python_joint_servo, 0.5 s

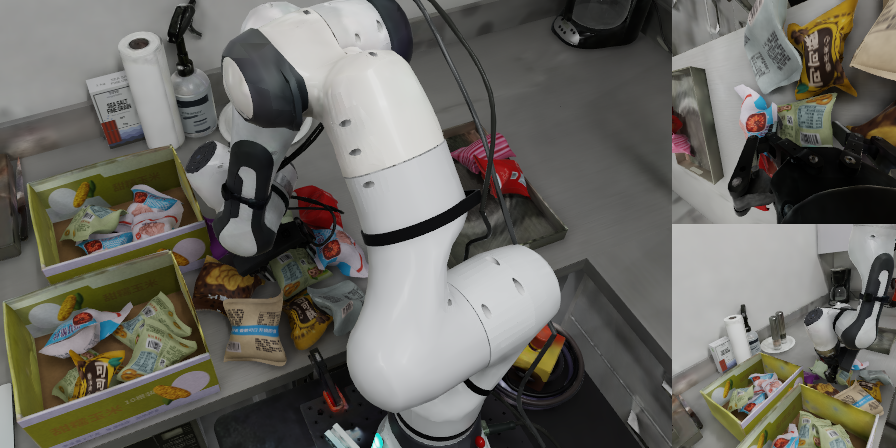R joints 9 42 0 -123 -40 146 52, 463 35 31, -15 -37 -91, 5 92 -38, 87. Camera -301 267 1103, 59 -25 -76, -40 -92 -1
arm.servo_j([0.158, 0.740, 0.005, -2.145, -0.706, 2.547, 0.905])
arm.gripper.move(0.087)

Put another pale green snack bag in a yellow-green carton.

arm.servo_j([0.172, 0.751, -0.007, -2.135, -0.706, 2.551, 0.914])
